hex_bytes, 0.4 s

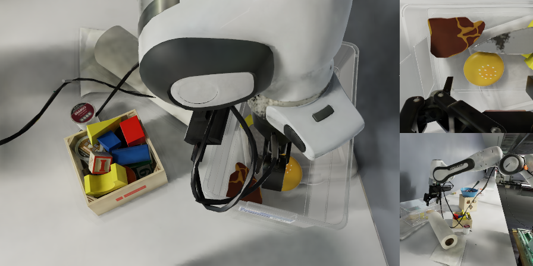R 122 480 209, 16 99 -2, 25 -2 97, 88. Camera 570, 0 89 46, 100 0 0

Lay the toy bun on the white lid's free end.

7F47FE9D9800800800000
